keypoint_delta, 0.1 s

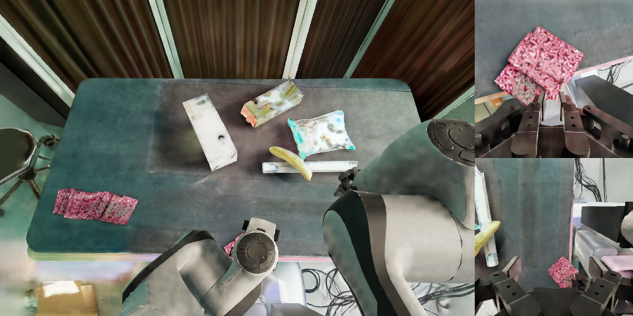R 229 565 118, -2 100 -3, 0 -3 -100, 85. L 39 800 35, 3 100 1, 96 -3 -29, 17. Camera 866, -1 91 41, 100 1 0

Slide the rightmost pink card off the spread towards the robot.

L515514527495500487493499506
